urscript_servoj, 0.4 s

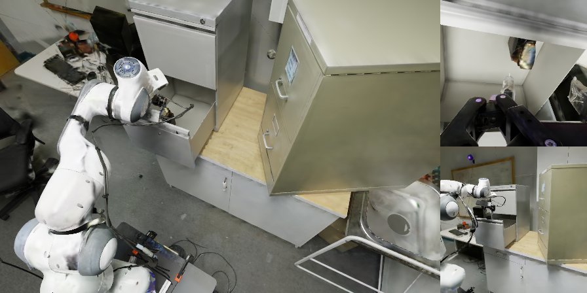R joints 18 -8 1 -99 10 118 -3, 576 237 410, 37 30 -88, -36 92 16, 60. Camera 108 -355 1104, 50 28 -82, 50 -87 0
servoj([0.3192, -0.1362, 0.0166, -1.7316, 0.1783, 2.0651, -0.0538])
rq_move(70)

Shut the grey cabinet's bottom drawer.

servoj([0.3326, -0.3855, -0.0413, -2.0594, 0.2865, 2.2252, -0.2951])
